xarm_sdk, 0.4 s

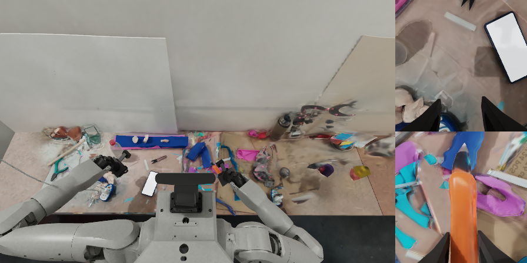R 429 -173 93, 47 32 -82, 58 -82 1, 28. L 423 393 169, 25 -22 -94, -66 -75 0, 42. Camera -93 -32 1436, 52 0 -85, 2 -100 1
right.set_servo_cartesian([428.7, -172.9, 93.4, 179.0, -34.6, 35.7])
right.set_gripper_position(266)
left.set_servo_cartesian([422.5, 392.8, 168.7, -180.0, -19.5, -41.2])
left.set_gripper_position(396)

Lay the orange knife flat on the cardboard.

right.set_servo_cartesian([405.4, -192.9, 83.1, 180.0, -34.0, 17.7])
right.set_gripper_position(0)
left.set_servo_cartesian([422.5, 392.8, 168.6, -180.0, -19.6, -41.3])
left.set_gripper_position(412)
